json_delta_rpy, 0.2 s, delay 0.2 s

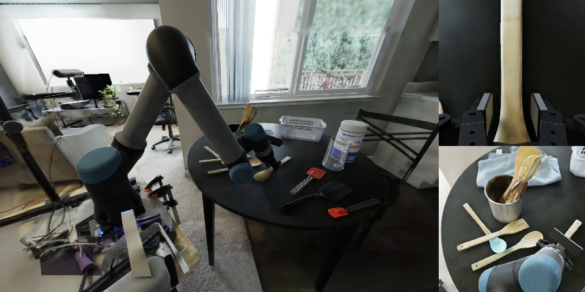R 638 -241 28, 57 -3 -82, -5 -100 0, 34. Camera 3 -568 496, 59 67 -46, 74 -67 -3

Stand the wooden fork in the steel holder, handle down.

{"arm": {"position": {"x": 0.5, "y": -0.2, "z": 0.1}}}
